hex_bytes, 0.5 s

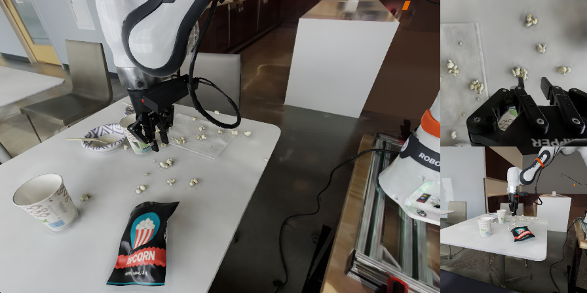R -174 349 465, 3 100 -1, -53 1 -85, 35. Camera 447, -2 62 79, 100 3 0

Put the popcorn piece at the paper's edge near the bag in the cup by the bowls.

9AB85994180C7FA8039BF
